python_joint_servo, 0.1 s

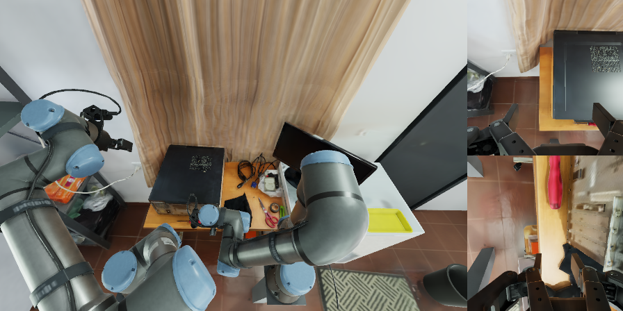R joints -8 -94 -143 -32 74 -8, 253 10 124, 28 -1 -96, 96 -2 28, 38. L joints -45 -54 -110 -85 71 40, 374 375 532, 47 0 -88, 1 -100 0, 88. Camera -108 -61 1075, 65 -2 -76, 1 -100 3
right.servo_j([-0.137, -1.634, -2.492, -0.557, 1.287, -0.134])
right.gripper.move(0.038)
left.servo_j([-0.785, -0.946, -1.915, -1.487, 1.243, 0.702])
left.gripper.move(0.088)

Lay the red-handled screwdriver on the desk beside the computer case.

right.servo_j([-0.192, -1.388, -2.562, -0.721, 1.334, -0.189])
left.gripper.move(0.087)
